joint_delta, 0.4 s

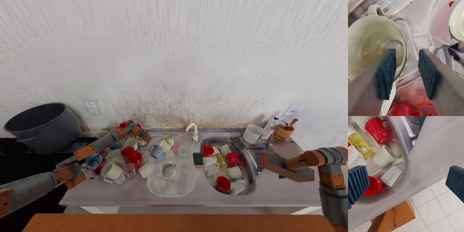R joints 112 -58 -82 -121 27 125 34, 351 -486 311, 30 -17 -94, -50 -87 0, 87. L joints -130 -79 147 -71 -24 70 -14, 662 243 198, 38 -6 -92, -54 -83 -16, 25. Torso joints 359. Base. Camera 56 1 925, 77 1 -63, 1 -100 -1

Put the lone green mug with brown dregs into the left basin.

R500500500500500500500501 L507472471557513475540501
